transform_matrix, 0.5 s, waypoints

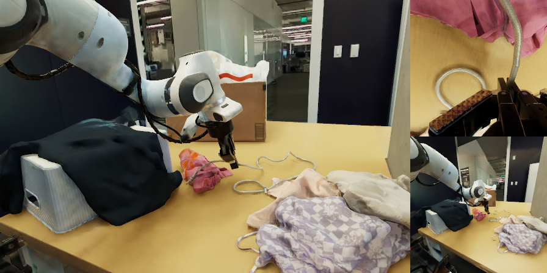R 850 -105 57, 28 -16 -95, 89 40 20, 7. Camera 190 -442 359, 80 53 -27, 53 -84 -6
matrix: -0.347 0.894 0.284 0.850 0.902 0.401 -0.162 -0.105 -0.259 0.200 -0.945 0.057; gripper: 0.007

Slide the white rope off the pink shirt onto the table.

matrix: -0.591 0.767 0.250 0.828 0.765 0.631 -0.127 -0.130 -0.256 0.116 -0.960 0.142; gripper: 0.000
